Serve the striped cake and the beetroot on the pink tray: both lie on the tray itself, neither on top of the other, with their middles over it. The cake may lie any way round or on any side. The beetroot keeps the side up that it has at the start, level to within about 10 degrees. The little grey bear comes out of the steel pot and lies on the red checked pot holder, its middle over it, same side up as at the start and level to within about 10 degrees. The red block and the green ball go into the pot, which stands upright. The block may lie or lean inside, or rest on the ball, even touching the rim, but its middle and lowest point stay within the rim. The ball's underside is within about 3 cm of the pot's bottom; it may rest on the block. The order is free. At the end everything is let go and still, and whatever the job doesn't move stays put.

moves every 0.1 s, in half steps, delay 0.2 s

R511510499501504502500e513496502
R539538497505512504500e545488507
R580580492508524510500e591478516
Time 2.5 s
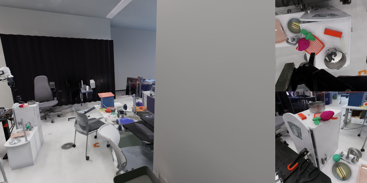C513 R000618855509599505472498596088e000550808

R622632481510540515500e645474527
R648684466508552518500e691478543
R658720447502560520500e718490560
R618668462498546517500e670498552
R610666451493546513500e665514560
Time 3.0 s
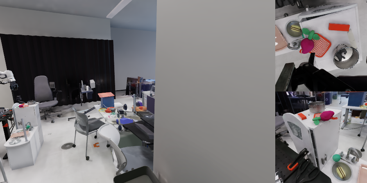C513 R000636850506600508490493599088e000548810

R602652444490546508500e652526560
R592642435489544504500e637534557
R572614440490536503500e610532547
R549568461493522504500e573524533
R534526488498512501500
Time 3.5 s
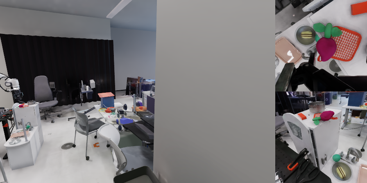C513 R001669838500600502518498598088e000550819

R523500505500508500500
R518490508501506497500
R513490507
R511492503
R508496502
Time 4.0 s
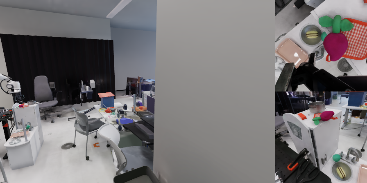C513 R005676834499600499525501597088e000552823

R505498502
hold
hold
hold
hold
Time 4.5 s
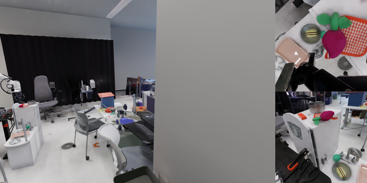C513 R006675835500600499526501596088e000552823

hold
hold
hold
hold
R496528500501500502489
R495556498501502502489
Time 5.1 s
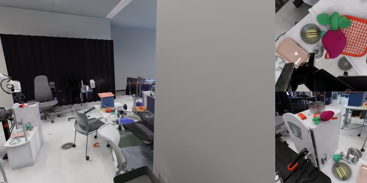C513 R006675835500600499526501596088e000553823

R495572498500502500491
R498580496
R499574498
R497562499
R498550501503496496500
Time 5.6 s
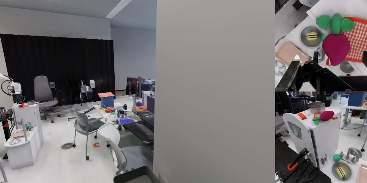C513 R006684835498600499529502596077e000554826

R496538502503494496500
R496530502503494496500
R496526502503494496500
R496524502503494496500
R496524502503494496500
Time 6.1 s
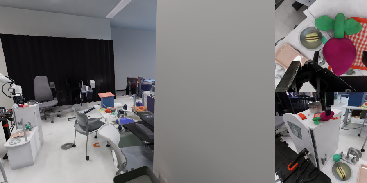C513 R006692835498600499530502595076e000557829

R496526500503494496500
R497520499503494496500
R496514497503494496500
R496508497503496496500
R497504499503496496500
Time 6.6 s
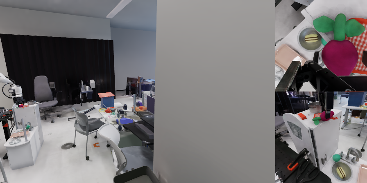C513 R006695835498600499529502596076e000558830

R497504499503496496500
R497504499503496496500
R495502498503496496500
R495502498
R495498498
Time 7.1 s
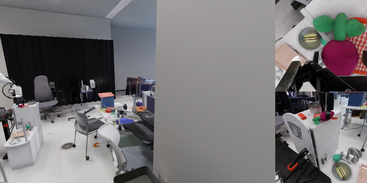C513 R006696835498600499529501596076e000559830

R496496502
R496494502
R497492504
R496494502
R498494501
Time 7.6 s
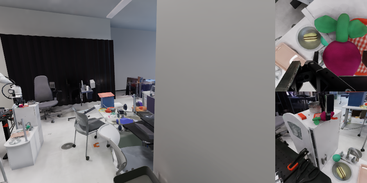C513 R006697835499600499527501596076e000559829

R497498499
hold
hold
hold
hold
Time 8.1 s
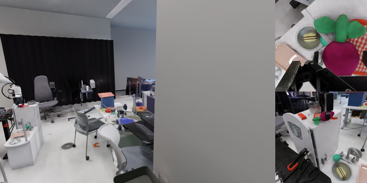C513 R005696835500600500527500596076e000558829

hold
R502500499500500500460
R502500499500500500460
R502500499500500500460
R502500499500500500460
R502500499500500500460
R502500499500500500460
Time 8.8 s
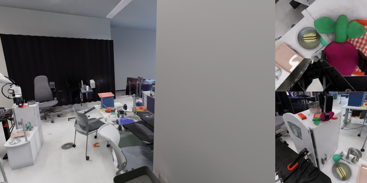C513 R005696835500600500527500596052e000558829

R502500499500500500460
R502500499500500500460
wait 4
R500460500
R500422500
R505400463498486501490
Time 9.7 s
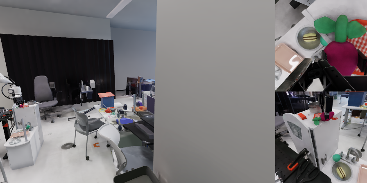C513 R005696835500600500527500596051e000558828

R506390424496474502490
R506412399496466502490
R504440386495462503490
R503466389495462503490
R501484419494470506490
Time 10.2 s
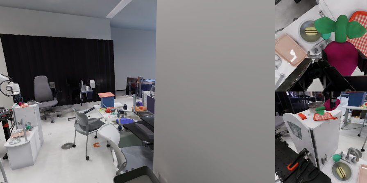C513 R008681826502600502517498599051e000554823

R507500425494468506490
R514510426494464506490
R519516426493464504490
R525534420494462506490
R531550424496460505490
